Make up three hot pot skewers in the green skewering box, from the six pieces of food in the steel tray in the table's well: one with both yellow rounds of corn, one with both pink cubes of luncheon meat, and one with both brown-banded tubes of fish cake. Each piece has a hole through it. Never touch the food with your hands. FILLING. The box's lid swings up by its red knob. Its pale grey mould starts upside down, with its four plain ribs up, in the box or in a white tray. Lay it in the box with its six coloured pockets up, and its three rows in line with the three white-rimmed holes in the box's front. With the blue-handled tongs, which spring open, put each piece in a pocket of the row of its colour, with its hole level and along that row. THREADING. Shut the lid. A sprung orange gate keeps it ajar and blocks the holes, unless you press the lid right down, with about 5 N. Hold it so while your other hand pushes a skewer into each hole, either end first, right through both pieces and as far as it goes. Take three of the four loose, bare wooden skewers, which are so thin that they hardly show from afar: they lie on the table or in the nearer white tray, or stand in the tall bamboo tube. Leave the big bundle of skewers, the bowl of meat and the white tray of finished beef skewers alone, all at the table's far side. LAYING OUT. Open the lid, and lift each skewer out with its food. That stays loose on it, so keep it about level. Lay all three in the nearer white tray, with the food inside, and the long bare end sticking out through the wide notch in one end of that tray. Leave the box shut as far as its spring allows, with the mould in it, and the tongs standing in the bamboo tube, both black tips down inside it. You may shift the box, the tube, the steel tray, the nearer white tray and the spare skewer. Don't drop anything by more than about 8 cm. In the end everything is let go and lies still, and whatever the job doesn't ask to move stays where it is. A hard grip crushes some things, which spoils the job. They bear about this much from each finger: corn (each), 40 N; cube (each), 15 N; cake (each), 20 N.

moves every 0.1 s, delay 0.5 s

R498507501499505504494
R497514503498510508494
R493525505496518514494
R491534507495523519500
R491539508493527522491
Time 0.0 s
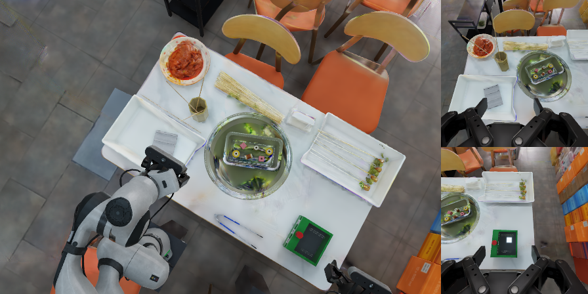C582 R605774189523590538586499450090e515725070 L465770276524588542585501448090e398727139

R492541508493529523491
R493540509492530524491
R493538509492531524500
R493536510492531524491
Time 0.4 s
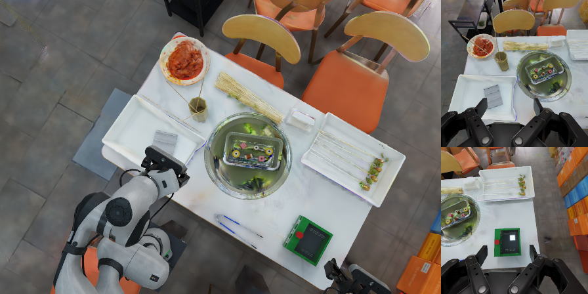C582 R604778190519592535581506442084e516723073 L465770276524588542585501448090e398727139

R493536511492530524491
R493536511492530524492
R493536511493530525500
R493536512493530524492
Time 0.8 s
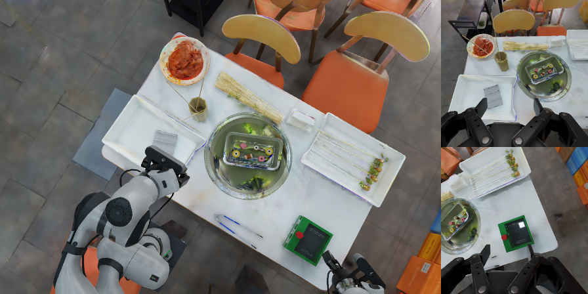C582 R600791192506596527559518422075e520715082 L465770276524588542585501448090e398727139

R493536512493530524492
R494536513493531524492
R495536513493531524500
R496537513493531524491
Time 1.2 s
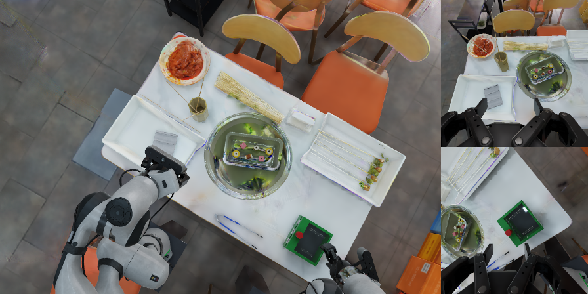C582 R597804194489597521529523407066e527707093 L465770276524588542585501448090e398727139

R497537513493530524491
R498537513494529522492
R498537513494527520500
R500535511495521515500
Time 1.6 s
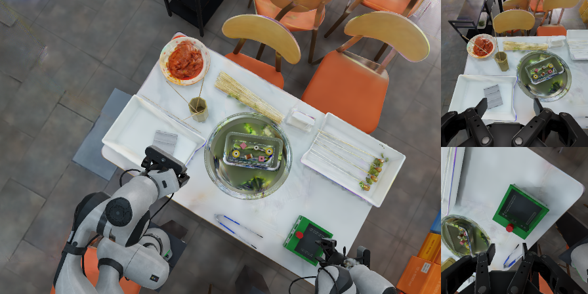C582 R593815197472594521495520402057e536702105 L465770276524588542585501448090e398727139

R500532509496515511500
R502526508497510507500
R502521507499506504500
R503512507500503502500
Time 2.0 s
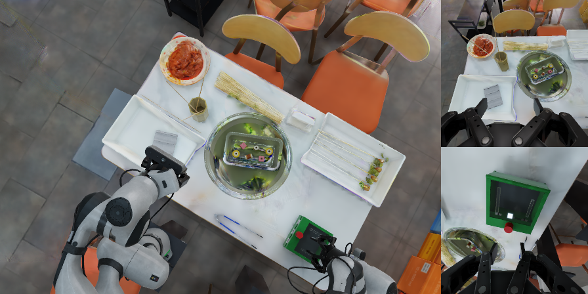C582 R589827199457586526463509407048e547699116 L465770276524588542585501448090e398727139

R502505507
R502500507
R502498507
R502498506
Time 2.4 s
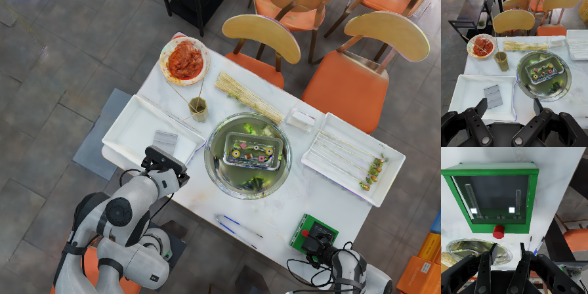C582 R588837200451582529450500414049e555699125 L465770276524588542585501448090e398727139

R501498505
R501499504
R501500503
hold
